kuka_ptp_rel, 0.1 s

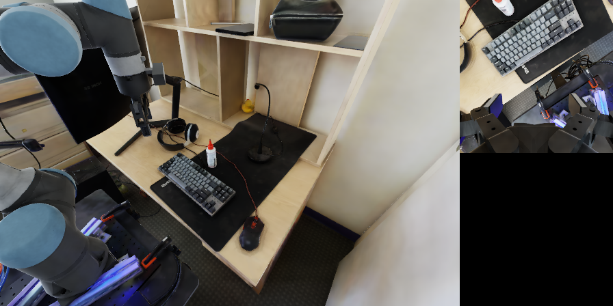R joints -203 -116 116 -90 -89 15, 339 10 329, 0 2 -100, -61 -79 -2, 85. Camera 101 -463 630, 61 44 -66, 59 -81 0

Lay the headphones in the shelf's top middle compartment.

PTP_REL {A1 0.33, A2 1.29, A3 0.45, A4 -1.86, A5 1.43, A6 -3.51}
